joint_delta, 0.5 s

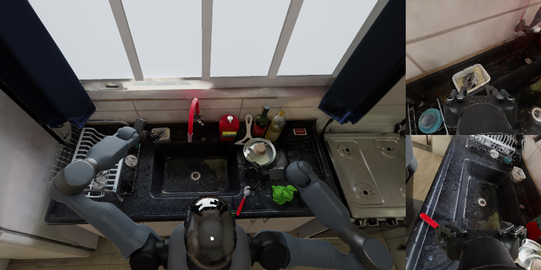R joints -115 7 88 124 34 -10 -61, 349 -205 140, 24 63 -74, 94 4 33, 103. L joints 105 48 -50 -90 -119 22 9, 637 269 112, 52 -27 -81, -46 -89 0, 45. Camera -84 23 1232, 54 -2 -84, -3 -100 0

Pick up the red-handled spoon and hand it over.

R582230371519401644438500 L500500500500500500500499
